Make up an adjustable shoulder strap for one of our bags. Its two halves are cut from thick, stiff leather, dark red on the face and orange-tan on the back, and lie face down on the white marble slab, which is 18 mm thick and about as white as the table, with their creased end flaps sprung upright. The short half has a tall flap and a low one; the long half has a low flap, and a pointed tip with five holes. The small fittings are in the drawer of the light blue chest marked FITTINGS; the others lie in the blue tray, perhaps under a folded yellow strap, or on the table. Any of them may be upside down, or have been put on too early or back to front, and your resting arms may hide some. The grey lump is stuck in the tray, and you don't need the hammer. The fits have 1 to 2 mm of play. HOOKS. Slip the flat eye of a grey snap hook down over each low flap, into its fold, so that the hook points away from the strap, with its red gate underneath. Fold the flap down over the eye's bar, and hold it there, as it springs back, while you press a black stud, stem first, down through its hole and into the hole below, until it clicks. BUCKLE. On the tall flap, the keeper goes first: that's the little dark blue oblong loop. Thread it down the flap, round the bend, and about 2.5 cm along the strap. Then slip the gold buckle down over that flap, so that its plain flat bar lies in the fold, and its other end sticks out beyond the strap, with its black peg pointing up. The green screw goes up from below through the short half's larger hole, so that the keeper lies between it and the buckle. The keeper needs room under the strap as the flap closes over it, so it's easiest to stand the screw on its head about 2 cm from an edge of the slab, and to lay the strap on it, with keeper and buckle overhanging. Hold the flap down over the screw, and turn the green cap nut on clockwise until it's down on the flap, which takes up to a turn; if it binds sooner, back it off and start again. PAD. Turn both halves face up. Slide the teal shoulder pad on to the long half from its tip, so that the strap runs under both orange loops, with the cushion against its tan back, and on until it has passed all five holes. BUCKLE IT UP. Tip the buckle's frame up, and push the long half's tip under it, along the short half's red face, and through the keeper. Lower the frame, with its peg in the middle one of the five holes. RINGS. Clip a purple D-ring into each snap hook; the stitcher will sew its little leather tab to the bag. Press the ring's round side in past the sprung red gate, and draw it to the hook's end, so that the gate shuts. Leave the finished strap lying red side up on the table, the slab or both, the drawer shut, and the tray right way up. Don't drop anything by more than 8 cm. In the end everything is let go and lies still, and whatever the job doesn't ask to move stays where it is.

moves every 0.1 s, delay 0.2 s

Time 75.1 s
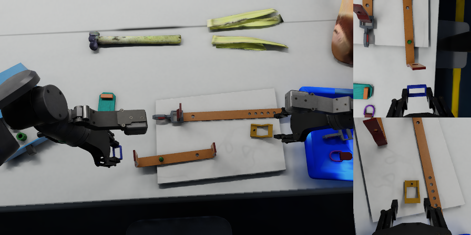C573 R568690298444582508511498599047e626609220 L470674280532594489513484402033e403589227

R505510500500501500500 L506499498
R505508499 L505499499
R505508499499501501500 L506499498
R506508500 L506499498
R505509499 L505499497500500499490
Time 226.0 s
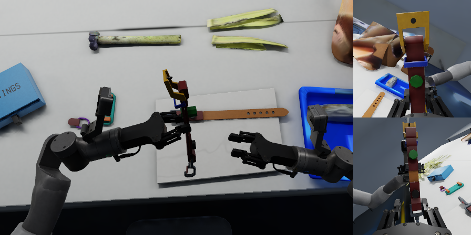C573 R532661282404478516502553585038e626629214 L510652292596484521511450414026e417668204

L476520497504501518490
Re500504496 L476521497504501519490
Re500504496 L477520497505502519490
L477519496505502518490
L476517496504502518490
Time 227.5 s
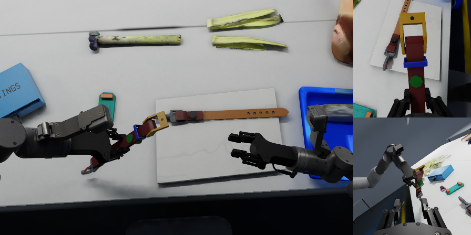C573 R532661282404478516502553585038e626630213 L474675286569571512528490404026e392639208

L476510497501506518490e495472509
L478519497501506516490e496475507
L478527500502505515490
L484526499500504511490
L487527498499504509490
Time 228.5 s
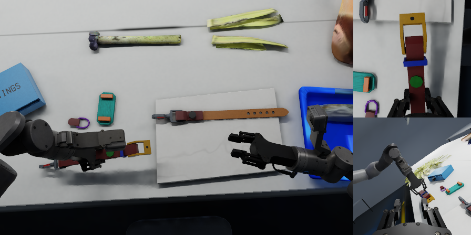C573 R532661282404478516502553585038e626630213 L456697282530595504512500401026e391626215

L494516500500501503490
L495514499500501503490e501493504
L496512499e501491504
L495508502501501503490
L497505502
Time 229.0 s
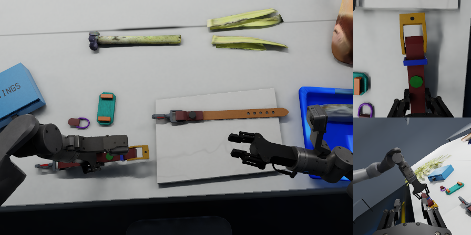C573 R532661282404478516502553585038e626631212 L454704281525597502510500400026e392626217

L499505502
L499506502
L499508501
L499506500e501495503
L499503500500500500517e501494503
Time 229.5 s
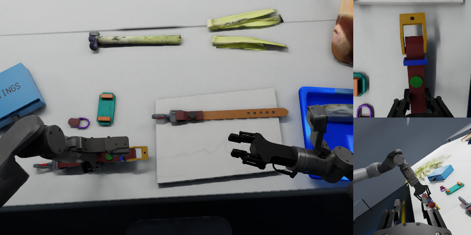C573 R532661282404478516502553585038e626631212 L453707282523597503509501400026e393625218

L497500502500500501517
L498500502500500501513
hold
hold
hold
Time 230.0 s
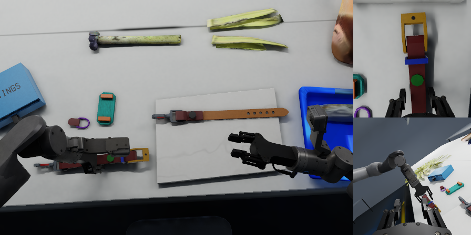C573 R532661282404478516502553585038e626631212 L453708282523597502509500400041e393623218

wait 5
L497485500
L494470500
L512462510501500496500
L532462517502501492500
L539473519501501491500
L535485518501501492500e514495518
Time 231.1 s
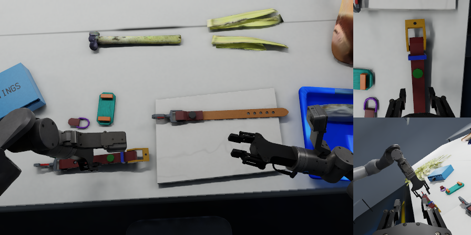C573 R532661282404478516502553585038e626631212 L455698284526597502509500400041e393620219

L533491516500501492500e514496517
L519495512501501496500
L521498512501500496500
L529499514501500493500
L535500515500501492500
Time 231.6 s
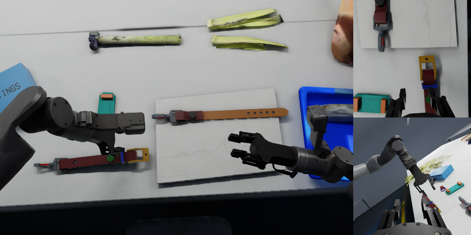C573 R532661282404478516502553585038e626631212 L470691292537593503507500400041e399619227

L522501510500500495500
L523500511500500495500
L529501513500501493500e516503512
L535501515500501492500e520504514
L520501511500500496500
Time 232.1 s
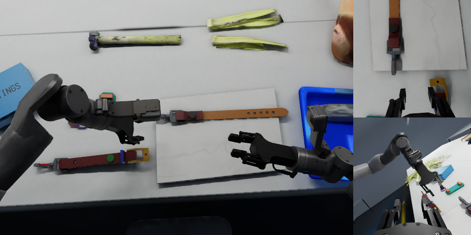C573 R532661282404478516502553585038e626631212 L484690298548588503507500400041e406623233

L521503511501500495500
L528506513501501493500
L532508513500501493500
L522506510499500495500
L516509507500500496500
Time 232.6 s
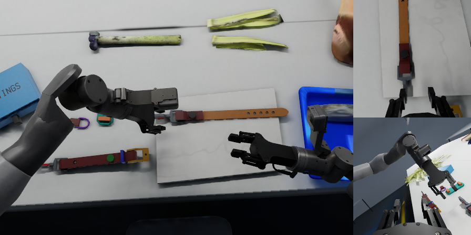C573 R532661282404478516502553585038e626631212 L499692306558582503505501400041e415626238

L514511507500500496500
L514512505500500497500
L511510505500500497500
L509508503
L507507503
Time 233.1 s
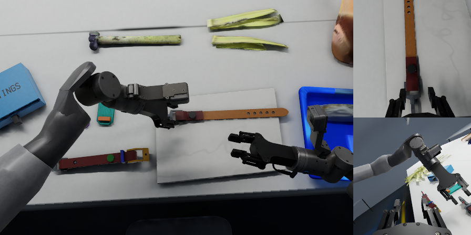C573 R532661282404478516502553585038e626631212 L505696309562579503504501400041e421629241

L507505502500500498500
L506505502
L505506502
L507505503500500498500
L504504502
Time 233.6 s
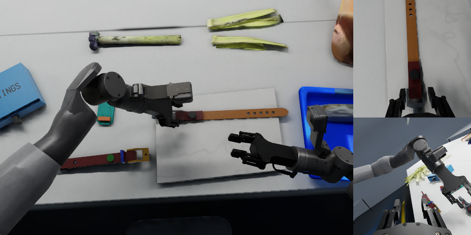C573 R532661282404478516502553585038e626631212 L508698311564577503504501400041e425631242

L501502500
hold
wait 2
L506506500
L509510500
L510511499
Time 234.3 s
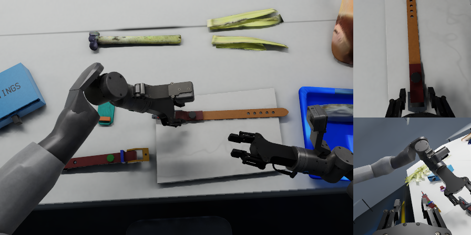C573 R532661282404478516502553585038e626631212 L510700312565576503504501400041e427632242

L507510500500501500500
L504506500
L504505500
L504506499
L505507499
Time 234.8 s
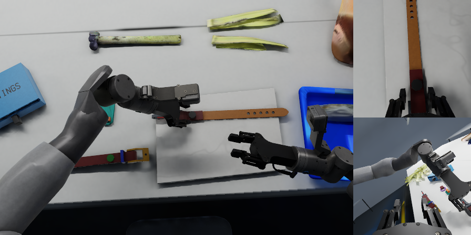C573 R532661282404478516502553585038e626631212 L513703312565576503504501400041e430634243

L504507500
L504507500
L503505499500500501473
L501502499500500501473
L500500500500500500482
